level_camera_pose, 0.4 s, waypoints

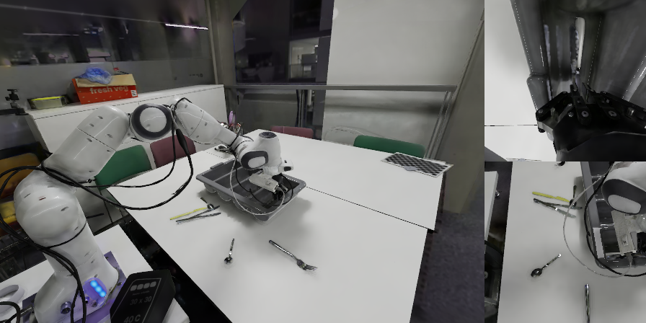R 127 593 829, 13 98 12, -71 1 70, 17. Camera 650, -3 42 91, 100 7 0
R532648457513598512429501570017

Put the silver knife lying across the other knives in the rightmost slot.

R530643457513598512429501570018
